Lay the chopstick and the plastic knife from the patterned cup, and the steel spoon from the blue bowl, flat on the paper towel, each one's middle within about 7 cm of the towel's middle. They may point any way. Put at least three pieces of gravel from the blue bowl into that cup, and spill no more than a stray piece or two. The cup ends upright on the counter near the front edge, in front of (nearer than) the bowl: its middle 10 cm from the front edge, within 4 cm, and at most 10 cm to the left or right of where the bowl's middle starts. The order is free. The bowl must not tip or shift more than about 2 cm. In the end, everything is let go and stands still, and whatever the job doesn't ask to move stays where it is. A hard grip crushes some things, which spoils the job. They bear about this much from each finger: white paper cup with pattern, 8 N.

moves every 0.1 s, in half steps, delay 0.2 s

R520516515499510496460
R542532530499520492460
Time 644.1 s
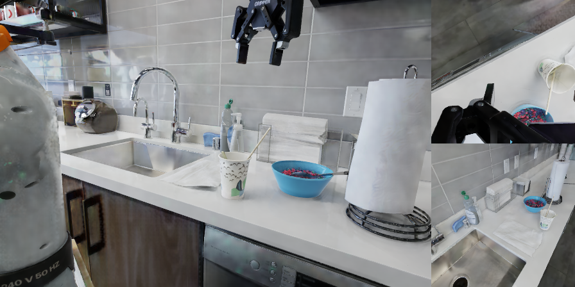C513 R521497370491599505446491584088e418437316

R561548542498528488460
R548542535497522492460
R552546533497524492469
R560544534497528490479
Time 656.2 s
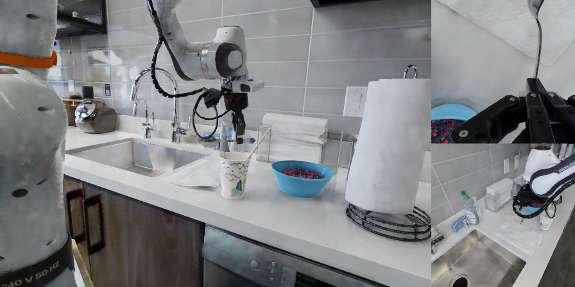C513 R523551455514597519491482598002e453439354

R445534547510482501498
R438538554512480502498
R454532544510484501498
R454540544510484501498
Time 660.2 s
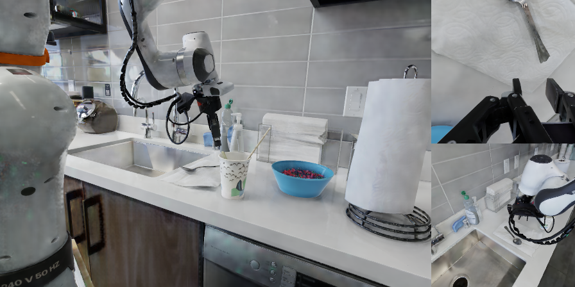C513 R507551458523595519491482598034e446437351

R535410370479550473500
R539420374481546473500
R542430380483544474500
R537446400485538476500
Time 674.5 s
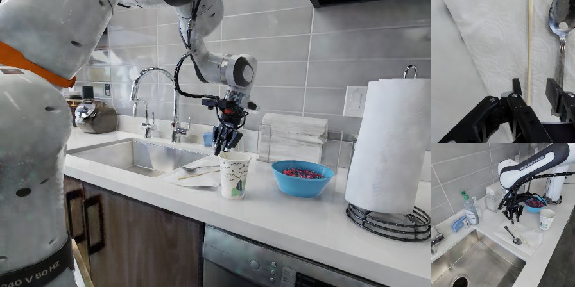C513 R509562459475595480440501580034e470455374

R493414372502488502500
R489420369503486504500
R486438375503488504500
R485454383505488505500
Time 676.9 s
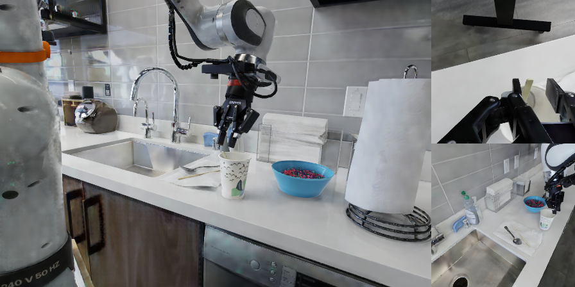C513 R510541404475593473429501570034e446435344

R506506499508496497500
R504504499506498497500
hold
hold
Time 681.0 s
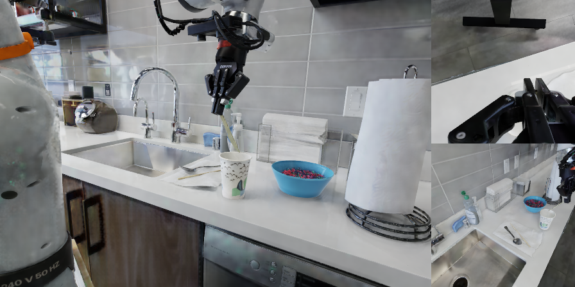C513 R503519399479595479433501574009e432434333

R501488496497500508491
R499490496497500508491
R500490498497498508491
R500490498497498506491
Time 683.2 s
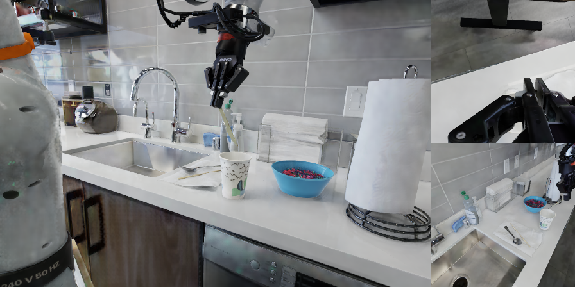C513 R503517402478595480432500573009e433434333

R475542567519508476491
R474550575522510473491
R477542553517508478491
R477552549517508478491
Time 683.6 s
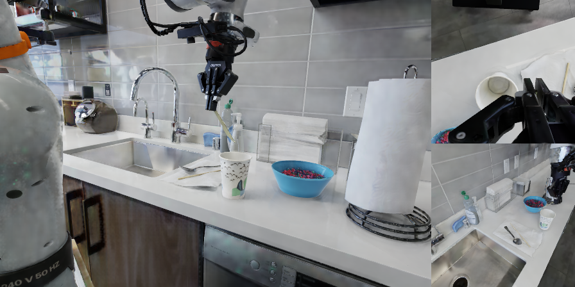C513 R500520413487598488432500574009e430434333

R480560548519510476491
R481574554524510473491
R481560538519508478491
R482564532519508478491
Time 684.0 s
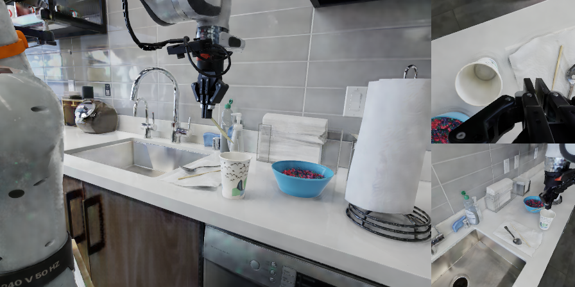C513 R497527423497600496434501575009e427434332

R486570532519510476491
R485580536522510475491
R487564522517508480491
R489570521515506478491
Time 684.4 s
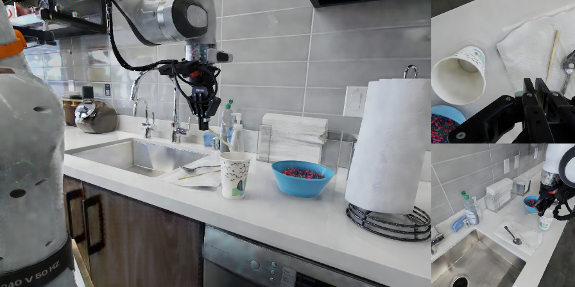C513 R495537429507600505436501577009e426434332

R495574526517506476491
R494586531520506472491
R495572522515506480491
R497578520515506480491
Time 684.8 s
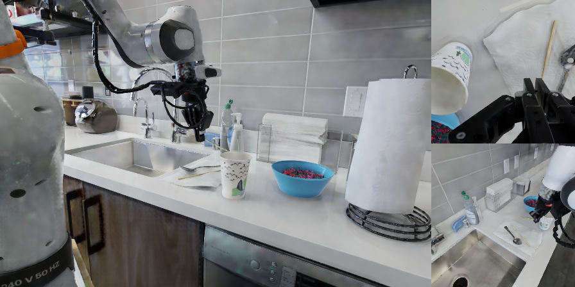C513 R492548435518597514438500579009e425434334

R501576520515506480491
R501578522517504478491
R495576520517504482491
R494554513513502492491
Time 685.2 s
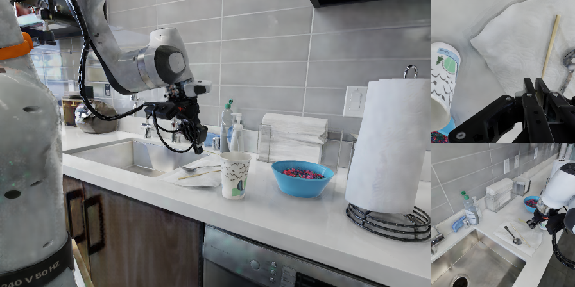C513 R492558438529594519440502580009e427434339

R495546509511502495491
R495538509508502497491
R495536507508500497491
R493532509508500499491
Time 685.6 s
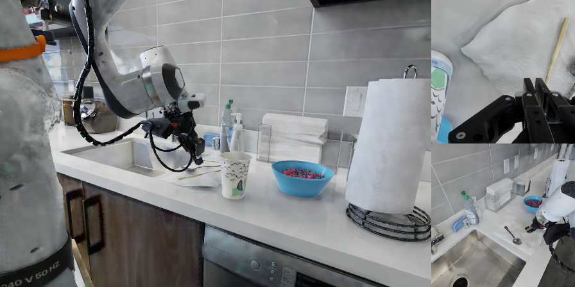C513 R492565438534591522441503581009e430435345

R492528511510500501491
R492524513510500501491
R490522515510500501491
R490522515508500503491
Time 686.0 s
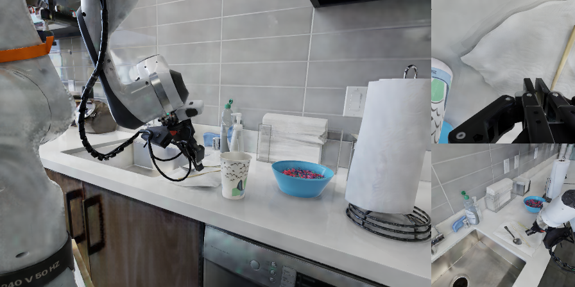C513 R493570438538590523442504581009e433436349

R488518515508498503491
R488510515507498505491
R486504514507498505491
R486502514507498505491
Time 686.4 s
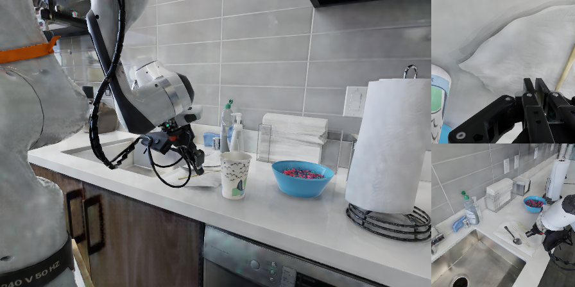C513 R493572438539589523442504582009e435436351

R484500514507498505491e514500498
R484500512507498505491
R487500510505498505491
R493502505
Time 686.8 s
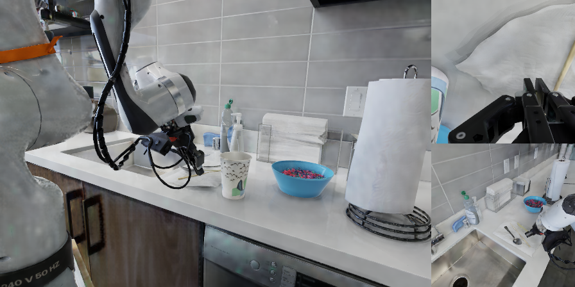C513 R492572439538589525442502582009e437436352

R498500502
hold
hold
hold
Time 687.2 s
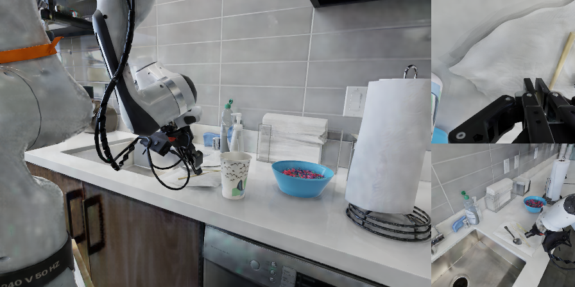C513 R491573440537589527442500581009e438436351

hold
hold
R502500500498500500516
R500498500498500500516
R497476496498498500516
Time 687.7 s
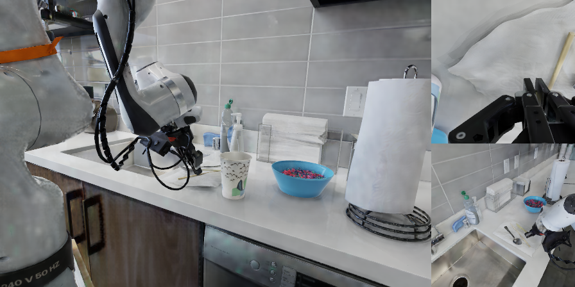C513 R491573440537589527442499581009e439436351

R489454492496498501507
R498424484485488508485
R510396471474482513485e431486408
R537398463468478516488e456488418
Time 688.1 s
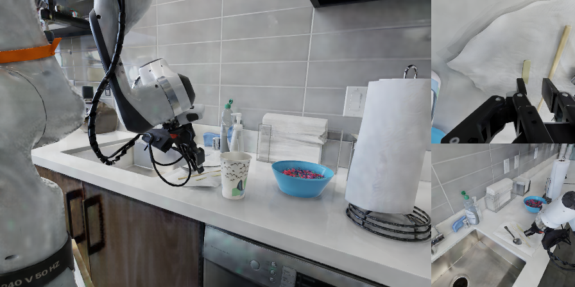C513 R492570441534590527442498581024e437436349

R552406460465474522500e484490435
R561420466466472528500e513494459
R544450476475478523500
R549470482477482521500
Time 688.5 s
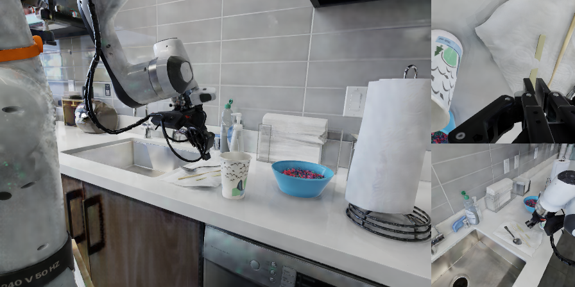C513 R499558437529594518436505577010e432434342

R550484484475482521500
R560486486475482523500
R547492494479486519500
R555494495479486521500
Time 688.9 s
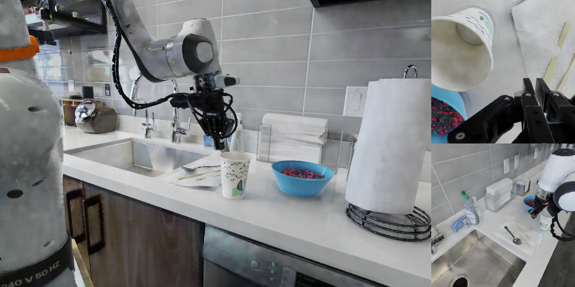C513 R509550434520597510429508570011e436434340

R560494492477486523500
R574488490475484525500
R559492494479488519500
R563496494479488521500
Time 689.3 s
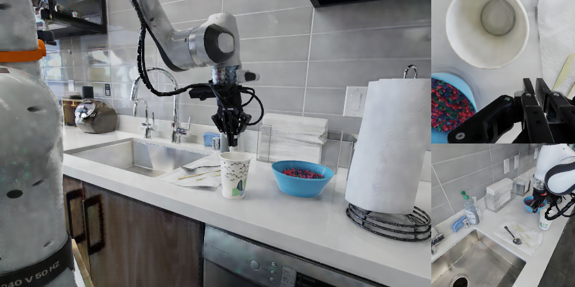C513 R519547432513599502424509564011e443435344

R568502491477486521500
R580500486475484523500
R566502489478486517500
R572508487478486517500
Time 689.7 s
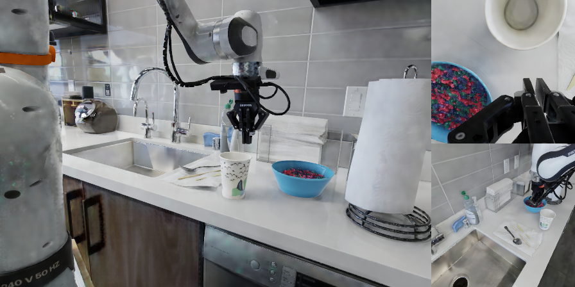C513 R530545430503600492419507558011e453438350

R577514484475484519500
R587514481473484521500
R571514485478488517500
R575520486478488517500
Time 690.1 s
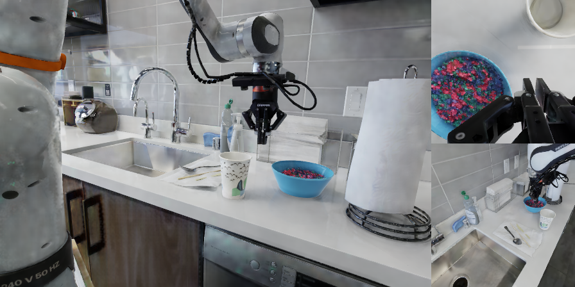C513 R540545428498599485415506552011e462442355

R577524484475486519500
R581524482473484519500
R568522489478488517500
R562528492482488516500
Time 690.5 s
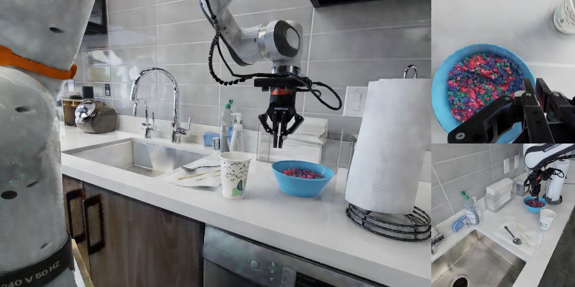C513 R551547425492596475411505546011e472450362

R552528491482490514500
R546526490484492512500
R538522491484492512500
R532518490487494510500
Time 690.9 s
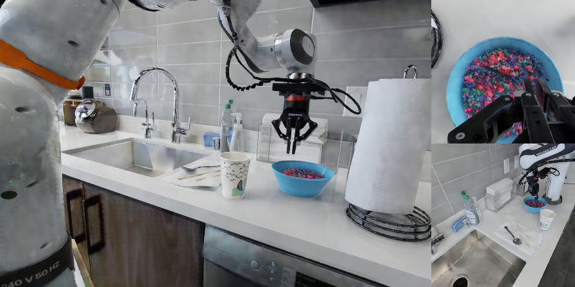C513 R560551424489594467408503540011e481459368

R525514491489494509500
R521512491489496509500
R517510490489496507500
R517510490489496507500
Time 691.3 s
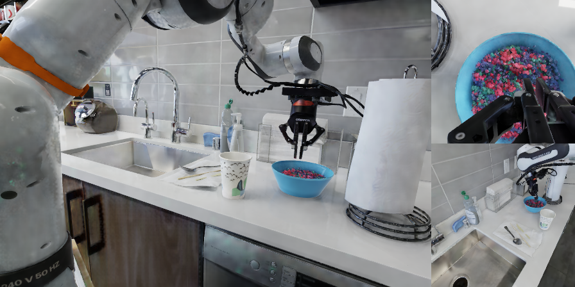C513 R565554423486592463407501537011e487467371

R515510490489496507500
R511508491491496505500
R505504493491498505500
R501502492492498503500
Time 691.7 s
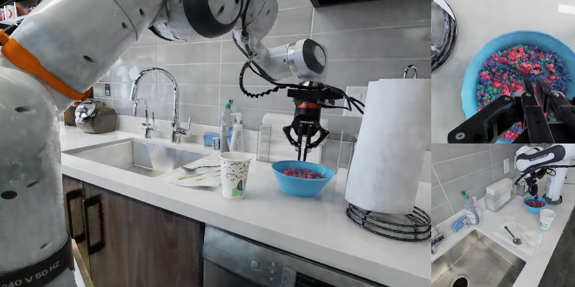C513 R567555423485591461407500536011e489471373

R497498492492500503500
R497498492494500503500
R495498489494500503500
R497500492494500501500
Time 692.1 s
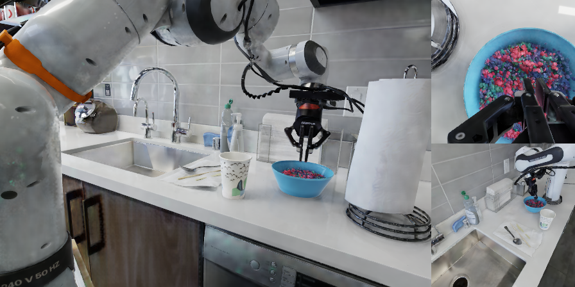C513 R568555423485590460406500535011e490473374

R499502496
hold
hold
hold
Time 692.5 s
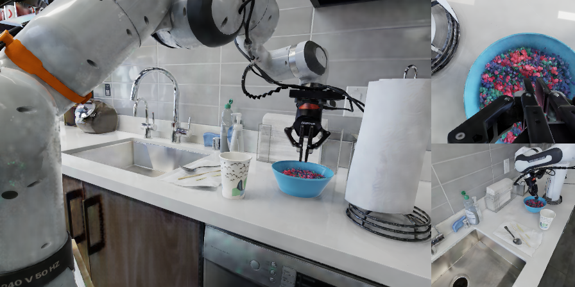C513 R568555422484589457406500535011e490474374

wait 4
R498530500
R496560499
R496570501
R498574502
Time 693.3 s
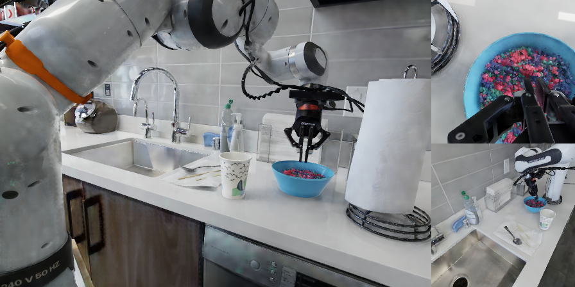C513 R568556422484589457406500535011e491475375

R500568502
R502556502
R502546502
R502530502
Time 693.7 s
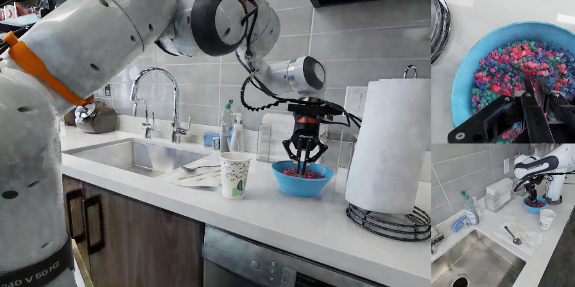C513 R567566422483588456406499535011e492478376

R502518502
R502512502
R502512500
R500510498503500496537
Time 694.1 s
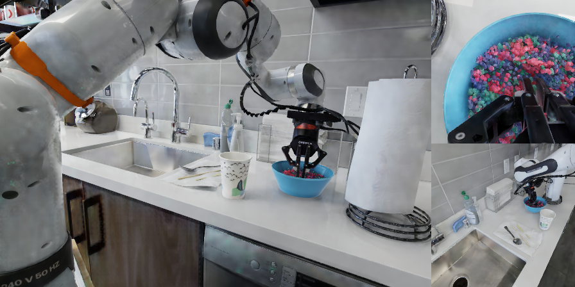C513 R567570422483588456406499535011e492479376

R498504498502500498537
R500500502510500497534
R499500506517500494525
R501498510527502492516
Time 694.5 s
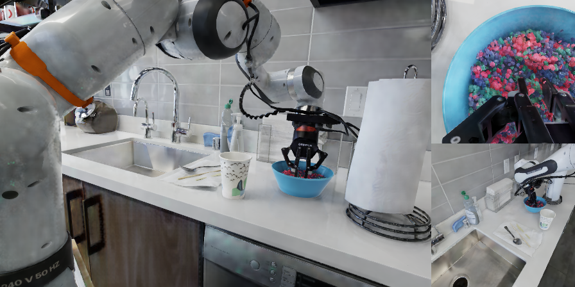C513 R568572423484589457406500535027e492478376

R498500514536502489506
R494500517542502489500
R487498519541502491500
R480496513535502495500
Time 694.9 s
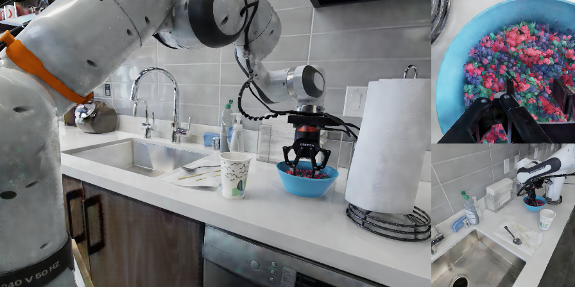C513 R572572425491595469406503534048e491472372

R476498513531500496500
R478498515531500496500
R476500513524498499500
R477504507516498502500
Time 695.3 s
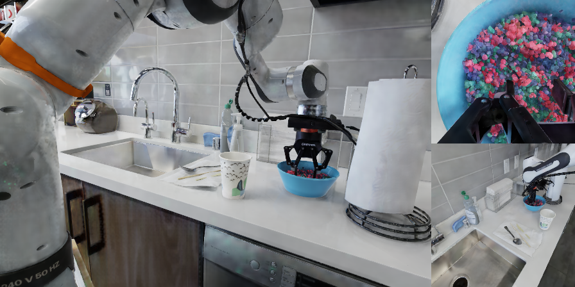C513 R573573427496598481407503536048e489466367

R477504505510498503500
R477502505507498505500
R479502505507498505500
R479502505507498505500
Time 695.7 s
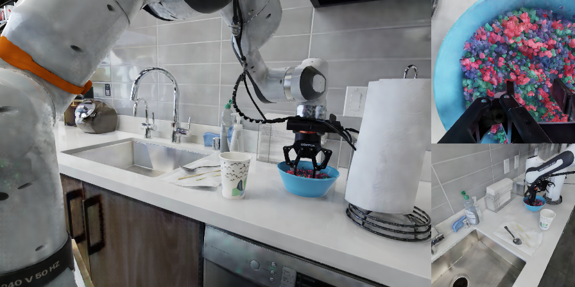C513 R572573428498599487407503536048e488463365

R479502505507498505500
R479502505507498505500
R481502504505498505500
R486502502
